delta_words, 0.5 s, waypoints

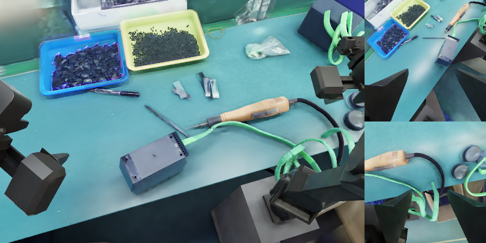R 347 535 273, -2 100 -4, 100 2 4, 60. L -198 381 127, 29 87 39, 80 0 -59, 79. Camera 683, 1 92 38, 100 -1 0

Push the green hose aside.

R left 61 down 26 away 26 tipnear 1 cw 34 tipright 1 close 1 L right 0 tipaway 0 close 1
